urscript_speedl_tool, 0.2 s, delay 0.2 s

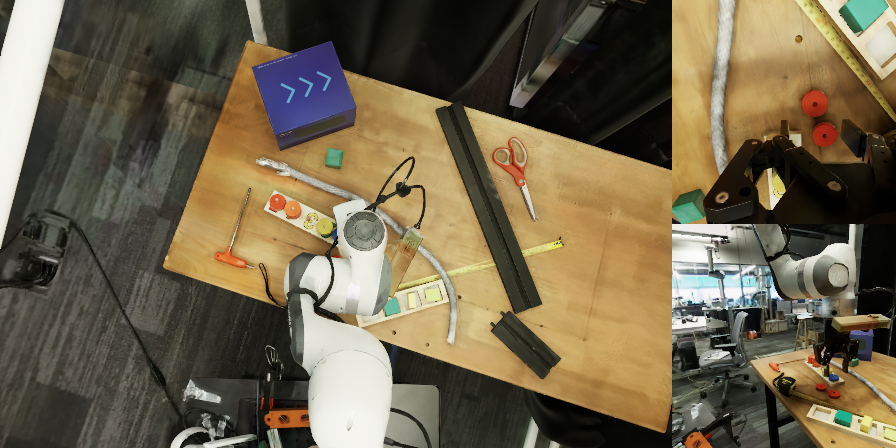R 50 1302 153, 2 100 -1, -49 0 -87, 55. Camera 1374, 0 99 17, 100 0 0

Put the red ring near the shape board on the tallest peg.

speedl(in_tool([-0.003, -0.002, 0.067, 0.00, 0.00, 0.00]), a=5)
rq_move(82)
